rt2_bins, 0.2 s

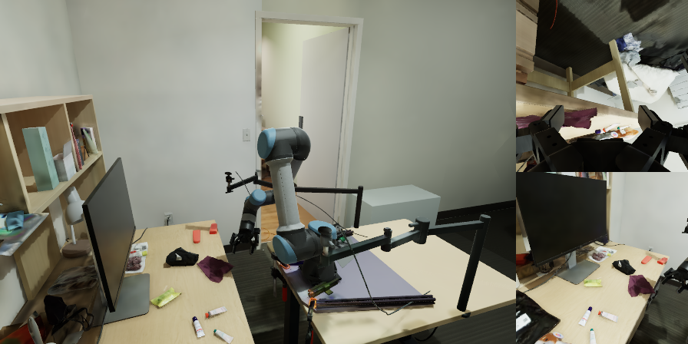R 285 -244 29, 37 70 -61, -81 57 16, 85. Camera 556 931 813, -27 -91 -30, -96 29 0

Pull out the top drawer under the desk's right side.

0 123 125 121 135 129 117 0
